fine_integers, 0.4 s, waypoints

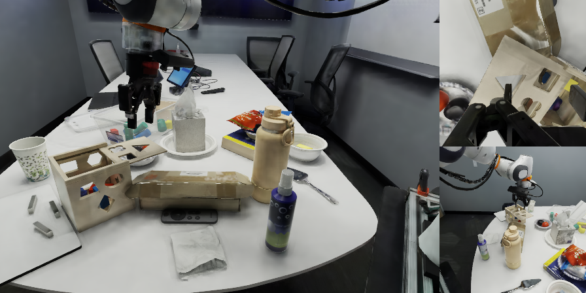R 693 176 212, 0 16 -99, -27 95 15, 67. Camera 189 568 450, 50 -75 -44, -82 -57 3
69266,17595,21222,-4211,30840,2409,6729

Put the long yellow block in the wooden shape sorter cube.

59746,1402,23565,4703,30947,1373,6692
